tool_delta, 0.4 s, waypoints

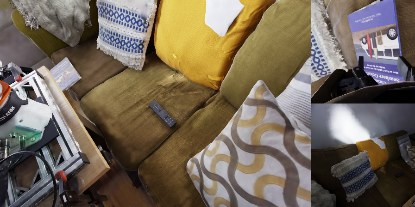R -805 653 598, 74 57 35, -57 81 -13, 56. Camera 893, -12 87 48, 99 13 0

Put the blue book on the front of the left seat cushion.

R492551530516485477501
